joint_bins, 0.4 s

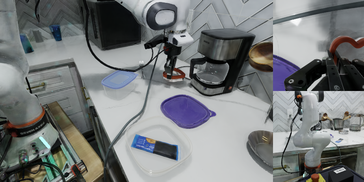R joints -22 15 -2 -108 1 125 44, 572 -243 50, 2 -1 -100, 93 36 1, 8. Camera 39 -600 398, 55 61 -57, 74 -67 -2

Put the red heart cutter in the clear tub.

125 110 122 123 128 114 118 0
